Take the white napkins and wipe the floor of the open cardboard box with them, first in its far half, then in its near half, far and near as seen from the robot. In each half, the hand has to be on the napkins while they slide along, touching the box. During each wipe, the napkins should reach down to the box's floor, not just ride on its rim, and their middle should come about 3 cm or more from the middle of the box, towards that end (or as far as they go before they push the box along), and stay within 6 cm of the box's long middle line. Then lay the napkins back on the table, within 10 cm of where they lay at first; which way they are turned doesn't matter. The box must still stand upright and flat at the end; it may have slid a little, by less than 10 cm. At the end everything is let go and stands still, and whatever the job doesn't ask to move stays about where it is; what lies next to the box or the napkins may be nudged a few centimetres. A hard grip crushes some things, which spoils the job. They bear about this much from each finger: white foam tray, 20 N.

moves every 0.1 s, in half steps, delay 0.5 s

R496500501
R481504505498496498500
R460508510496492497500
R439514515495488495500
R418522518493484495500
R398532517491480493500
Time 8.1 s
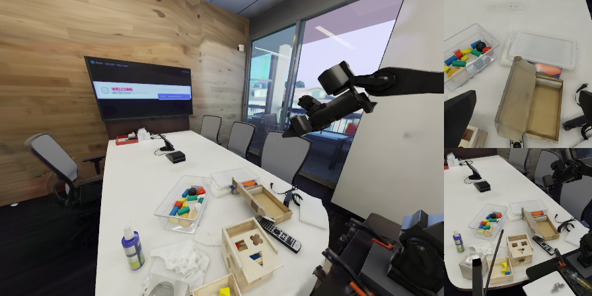C520 R562534376455565561580499560086

R383542513489478490500
R368556504489476490500
R357570495489474490500
R351586482490474488500
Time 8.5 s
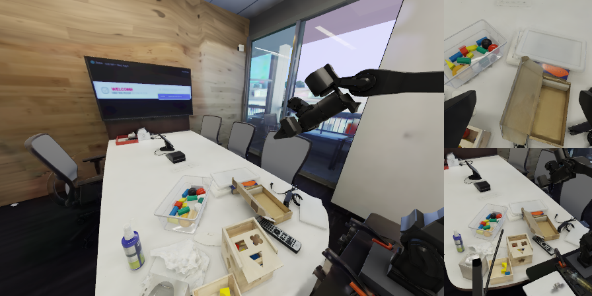C520 R553537378453568557576499564086

R347600467490472486500
R350612451490472486500
R356624436492472485500
R368632426492472485500
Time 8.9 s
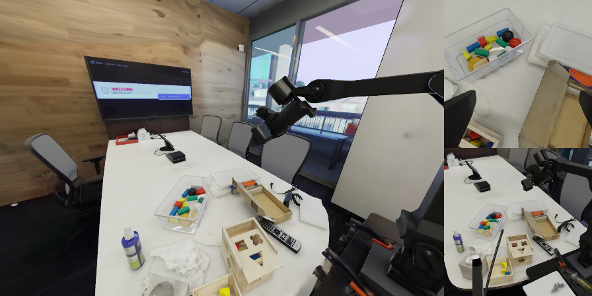C520 R529547380450575544566499576086

R381636414494472485500
R400634410494476487500
R419630409494478487500
R434620411496480489500
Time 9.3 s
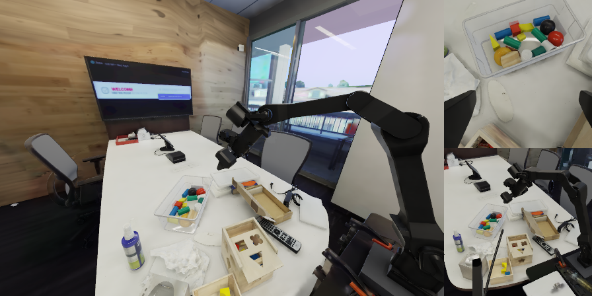C520 R496572370452583527547499588086

R451604420497482491500
R465586434497486491500
R477564452499490494500
R488534472498494498500
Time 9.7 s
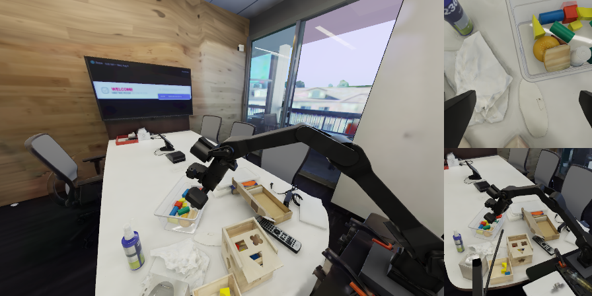C520 R476599352457589515531499595086

R496514489
hold
hold
hold
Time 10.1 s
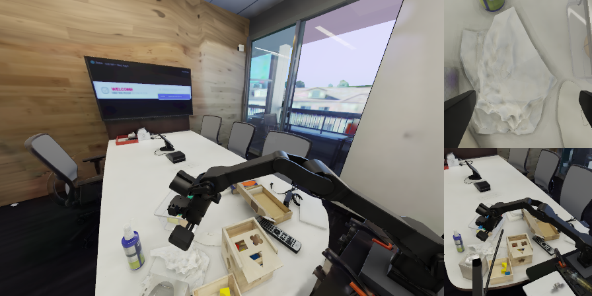C520 R470616339461592509522499598086

hold
R498512502502500500500
R497524504504502501500
R497530504506500501500
R499530504
R497528506504500501500
R497528506506502503500
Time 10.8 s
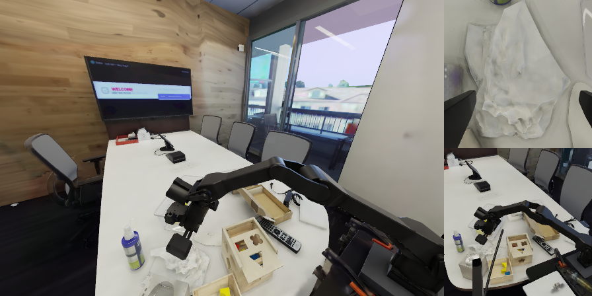C520 R469619337461592508520500598086

R497530504
R497528504504500501500
R498528502
R498526502
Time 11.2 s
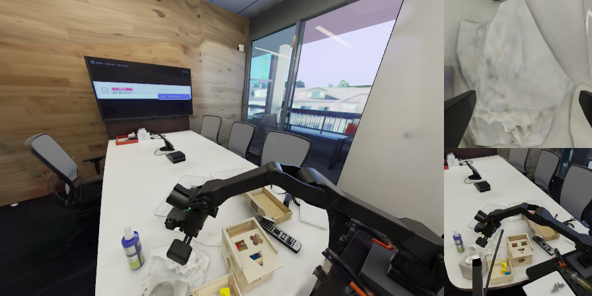C520 R468625338461591511520497598086

R500530502
R500530502
R500530500
R500524500
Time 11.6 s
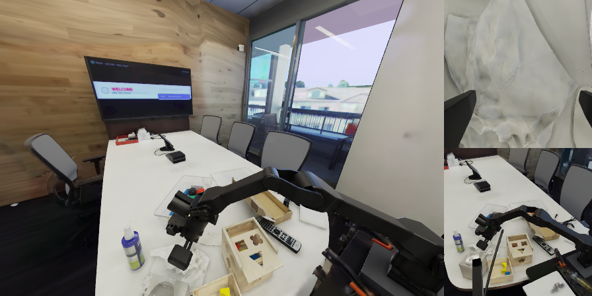C520 R468631339460591514521494598086

R498512500502500502460
R498502500502500502460
R500500500500500500460
R498498500500500500460
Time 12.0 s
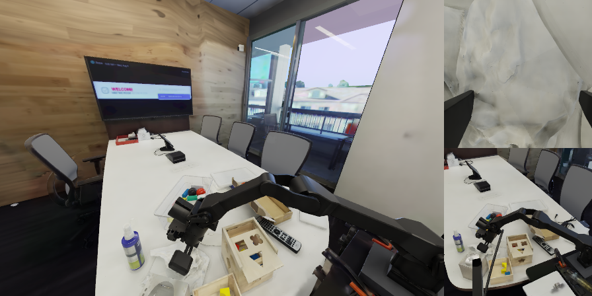C520 R468637339460591514521494598086

R500498500500500500471
R500500500500500500482
R500500500500500500486
R498498500500500500486
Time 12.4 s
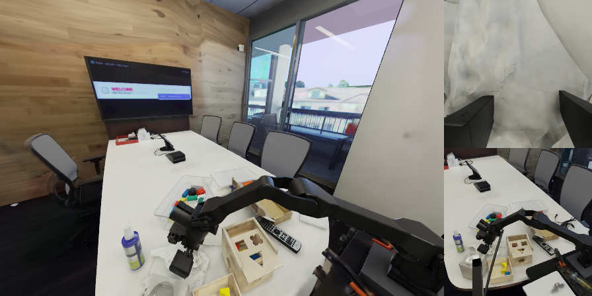C520 R468639339460590515521494598028

R500500500500500500486
R500480500
R500460500498500502490
R498434500
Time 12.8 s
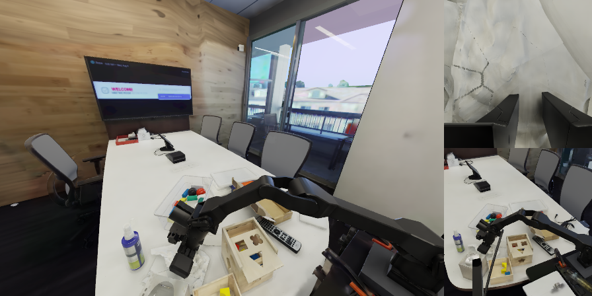C520 R468639339460590515521494598014

R500422500497500504490
R500402498
R500386500495500503490
R509382505495502503490
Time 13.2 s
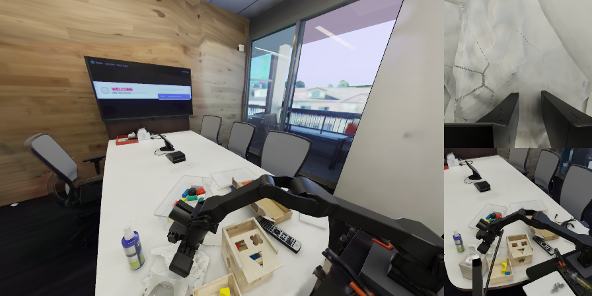C520 R468635339459590514521494598014

R514382512495506505490
R542402533498514502490
R562416548498520500490
R578432560498524498490
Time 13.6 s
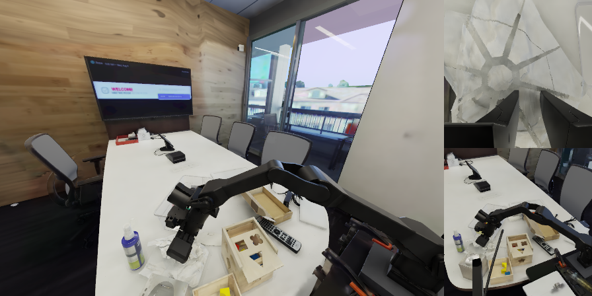C520 R467620339458590513520495598014

R582438563498526498490
R582438563498526498490
R582436563500526498490
R576440558500524498490
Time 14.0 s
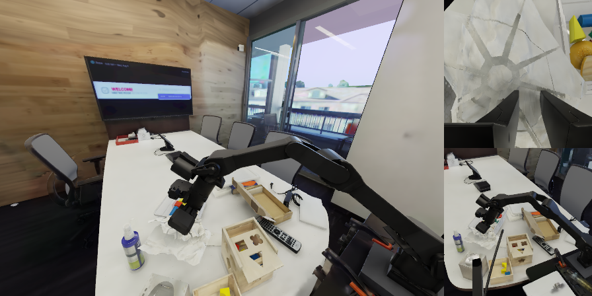C520 R472598343456589513526499596014

R571444553498522498490
R555460541498516498490
R538470530500512498490
R522482515500508500490
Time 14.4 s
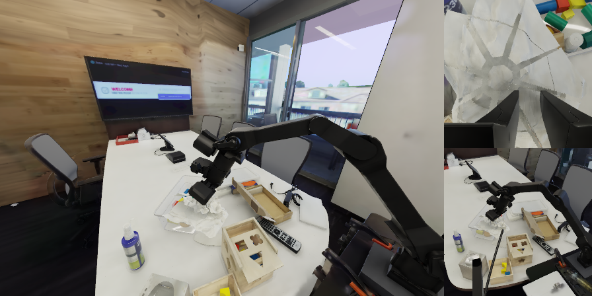C520 R488584355460590520543499590014

R513490510
R505494505
hold
hold
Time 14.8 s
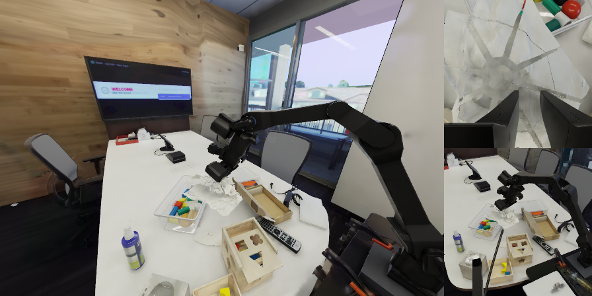C520 R500574365465590525554499584014

hold
R512502516500506500490
R544512557500518500490
R593526611500532498490
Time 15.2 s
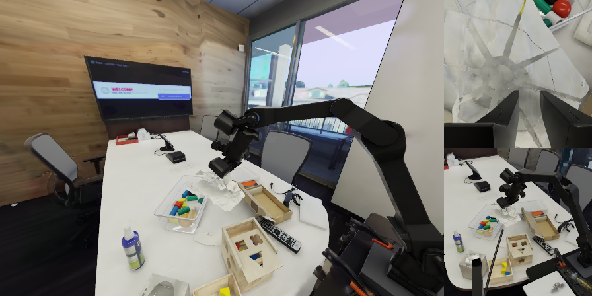C520 R502572367465590526557498582014

R640536648500546500490
R679542656500556500490
R703546642500558500490
R711546617498558500490
R699538586500552500490
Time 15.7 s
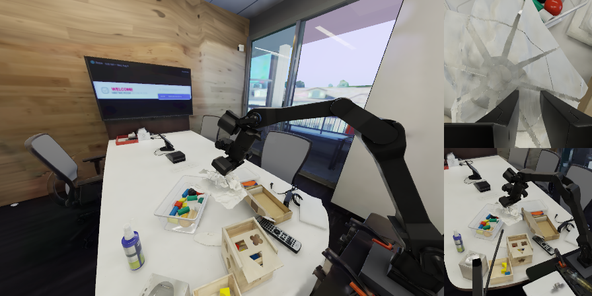C520 R508574374467590528563499578014

R660530554500540500490
R599520527500524500490
R539508508500510500490
R508502501
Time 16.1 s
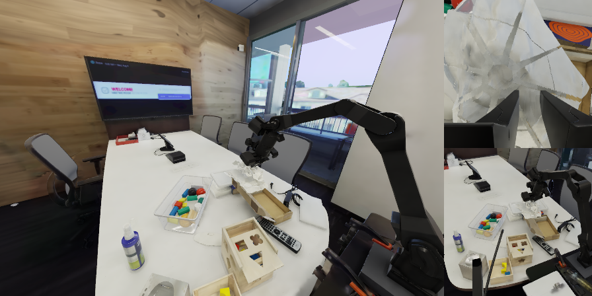C520 R544582404480590538587499549014

hold
hold
hold
R497512504
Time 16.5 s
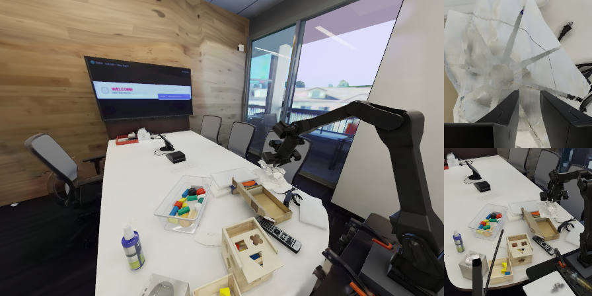C520 R571587414490590542596499526014

R492544511
R487586516
R485624518
R486646512
R490654502
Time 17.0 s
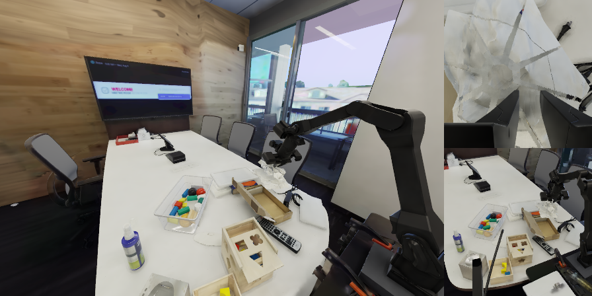C520 R571588414490590542596499526014

R496648489
R501630482
R501602480
R502562484
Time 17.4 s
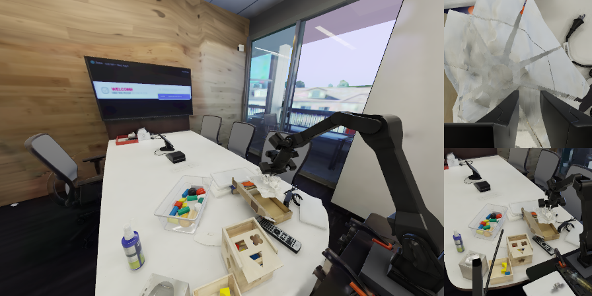C520 R568610417490590542596499526014

R501524494
R500504500
hold
hold
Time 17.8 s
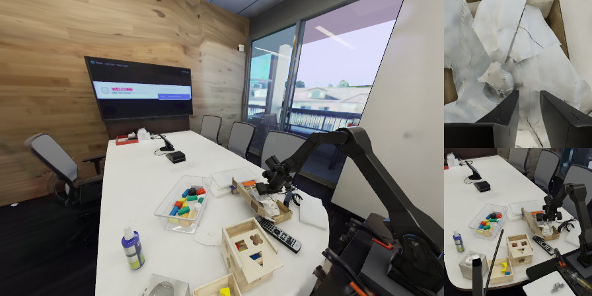C520 R568633414490590542596499526014

hold
hold
hold
R496500512
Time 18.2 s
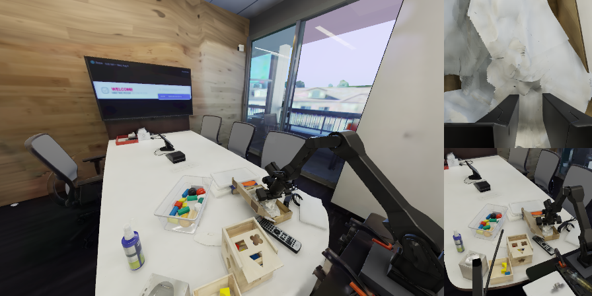C520 R568639413490590542596499526014

R491500521
R490500529
R490502527
R488500528
R490500529
R490500527
R490502525
R490500527
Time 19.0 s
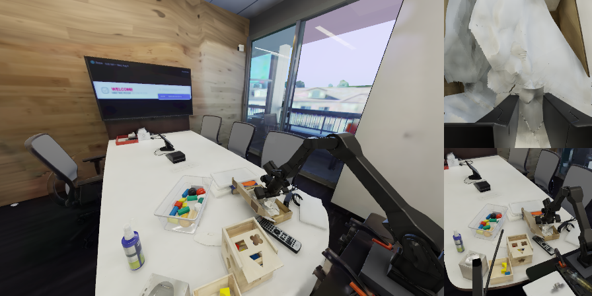C520 R566639418490590542597499526014

R488500527
R490500529
R490502527
R500502526
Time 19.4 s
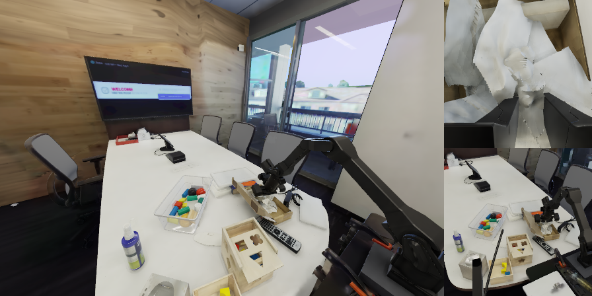C520 R564639423490590542597499526014

R509500524
R520498517
R525500510
R523502495
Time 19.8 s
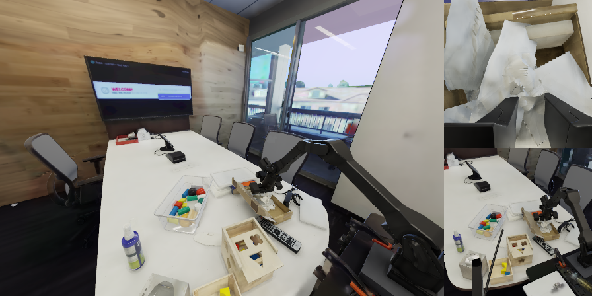C520 R562639428490590542597499526014

R518500485
R514500474
R512500473
R510500471
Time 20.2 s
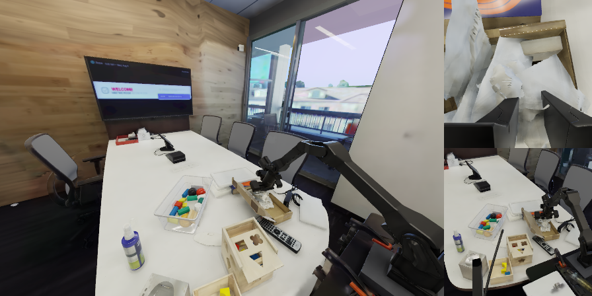C520 R564640432490590542597499526014

R512500472
R512500472
R510500473
R510500471
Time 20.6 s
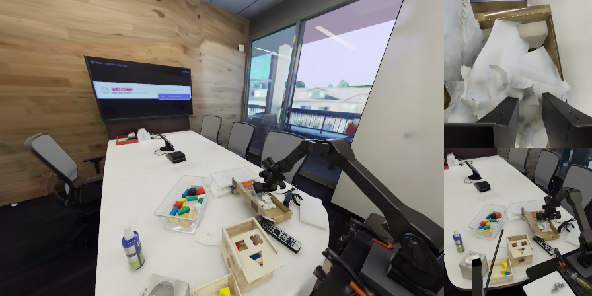C520 R568639428490590542597499526014

R510500475
R512500473
R512500473
R510500471
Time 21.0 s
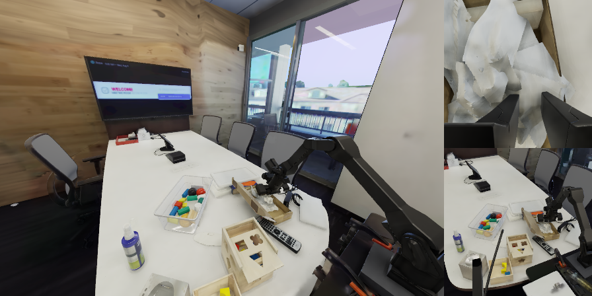C520 R571639423490590542597499526014

R512500473
R510500471
R510500471
R510500471
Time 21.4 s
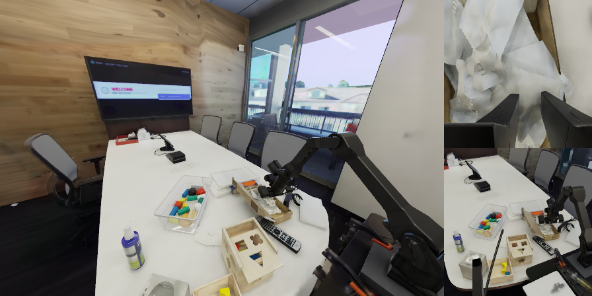C520 R573639418490590542597499526014

R512500475
R510500475
R512500473
R510500471
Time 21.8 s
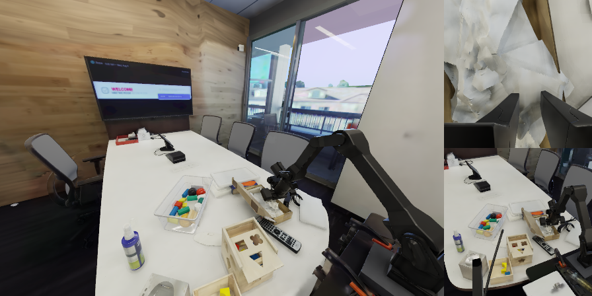C520 R575639411490590542597499526014

R510500471
R510500471
R512500472
R510500471
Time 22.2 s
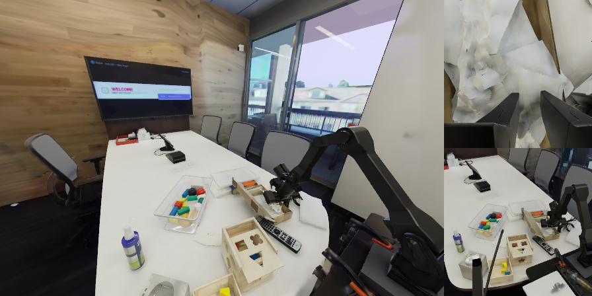C520 R577638407490590542597499526014

R510500475
R510502473
R510500473
R511500469
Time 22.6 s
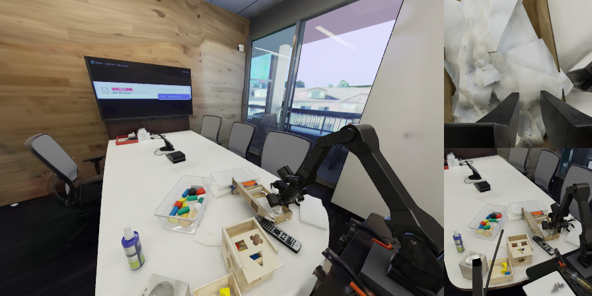C520 R580638401490590542597499526014

R508500473
R498502475
R485500478
R476500486
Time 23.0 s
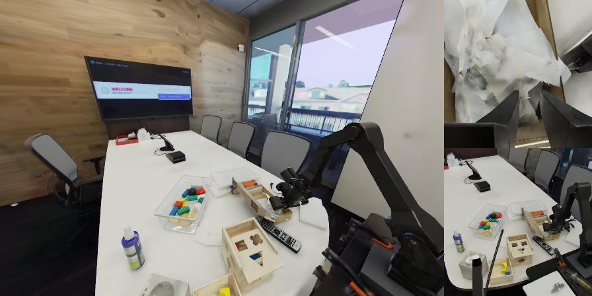C520 R582638396490590542597499526014

R474500496
R480500513
R485500522
R488500528
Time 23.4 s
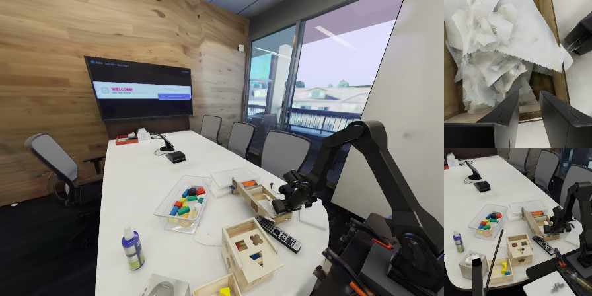C520 R581638391490590542596499526014

R488500528
R486500528
R486500526
R488500527
